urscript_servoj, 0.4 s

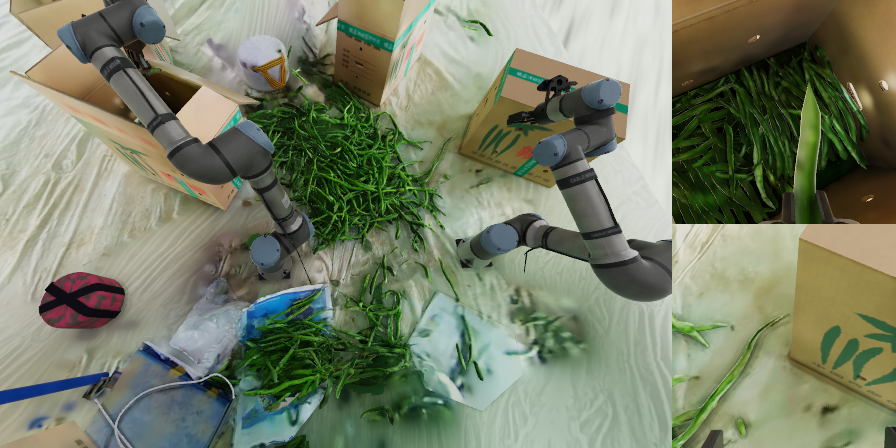R joints -72 -54 -112 -76 81 16, 382 -516 429, 49 -1 -87, -1 -100 1, 88. L joints -51 -112 -40 -103 105 -88, 560 821 527, 4 35 -93, 78 57 25, 15. Camera -295 231 1208, 37 -5 -93, -6 -100 3
servoj([-1.2558, -0.9479, -1.9513, -1.3307, 1.4102, 0.2823]) # right
rq_move(0) # right
servoj([-0.8967, -1.9536, -0.6935, -1.8055, 1.8296, -1.5347]) # left
rq_move(213) # left

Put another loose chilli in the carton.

servoj([-0.8958, -1.9583, -0.6873, -1.8111, 1.8302, -1.5369]) # left
rq_move(214) # left
